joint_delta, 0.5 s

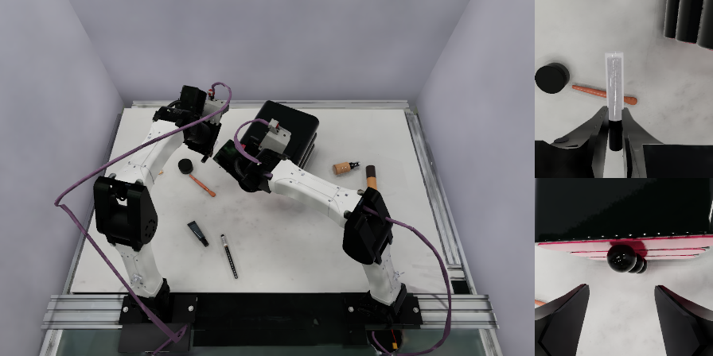R joints 55 119 109 -56 49 76, 362 28 185, 78 -20 -59, -41 -87 -25, 59. L joints -15 109 98 -51 6 10, 429 188 164, 44 -21 -87, -43 -90 0, 14. Camera -147 7 965, 51 0 -86, 0 -100 0

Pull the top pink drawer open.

R481517481555490483492 L500500500500500500486
